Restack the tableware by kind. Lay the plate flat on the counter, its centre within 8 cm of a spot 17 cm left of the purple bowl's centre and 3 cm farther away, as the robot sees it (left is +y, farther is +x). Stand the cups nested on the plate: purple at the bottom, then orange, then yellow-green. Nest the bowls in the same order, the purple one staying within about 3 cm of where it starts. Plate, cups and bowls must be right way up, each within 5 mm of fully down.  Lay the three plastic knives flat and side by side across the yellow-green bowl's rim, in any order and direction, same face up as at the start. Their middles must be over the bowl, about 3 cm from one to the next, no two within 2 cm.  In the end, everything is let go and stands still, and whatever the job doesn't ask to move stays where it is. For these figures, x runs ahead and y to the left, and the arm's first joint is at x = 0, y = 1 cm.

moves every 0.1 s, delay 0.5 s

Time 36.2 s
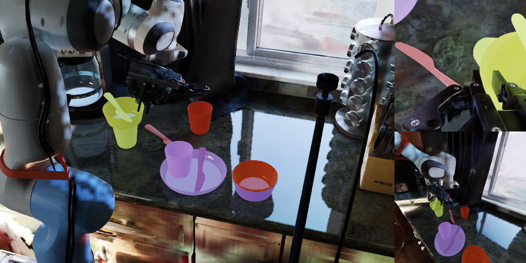C536 R465693542474597502404474504018e443578440

R519481488
R535481479500499500498
R552486468500498499498
R563491461500497499498
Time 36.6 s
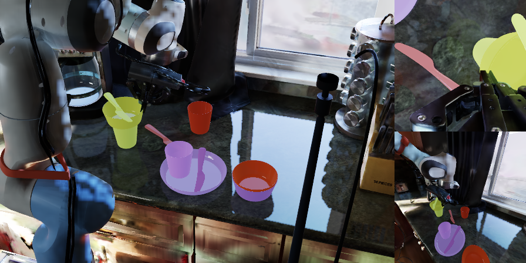C536 R465693542473596501404473505002e443578440

R568494458500497498498
R568496458500496498498
R566496459500496498498
R565496460500496498498
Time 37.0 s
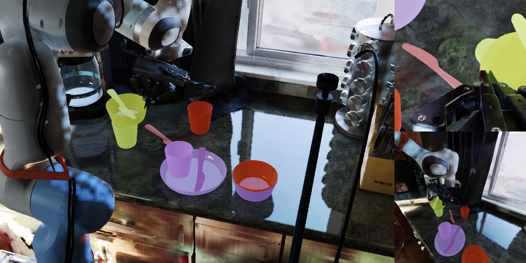C536 R470690540472596501404472505002e443578439

R566497461499496498498
R567499461499496498498
R568501462498496498498
R569502463498495499498
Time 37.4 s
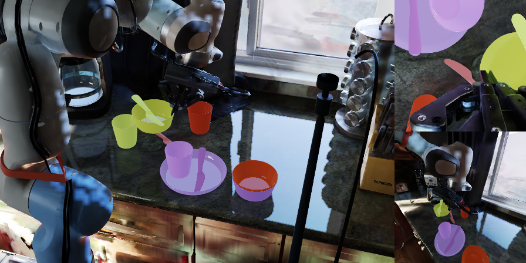C536 R490688529472596501404472503002e446577436

R569504464498495499498
R569506464498496499498
R570509464498496499498
R570511464498496499498
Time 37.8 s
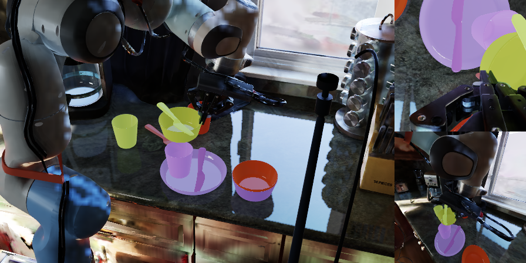C536 R509687517472596502404472500002e450578435

R567512466498496499498
R564512467498497499498
R551520475498497499498
R539527482498498500498
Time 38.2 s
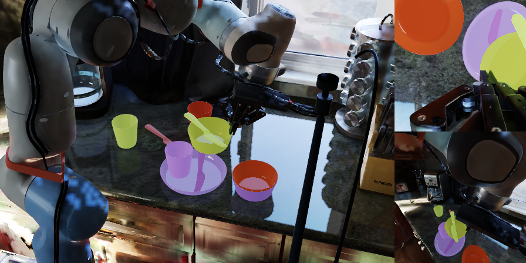C536 R529688505473596501404473498002e457580438

R523534491
R513539498
R509535502
R507530503
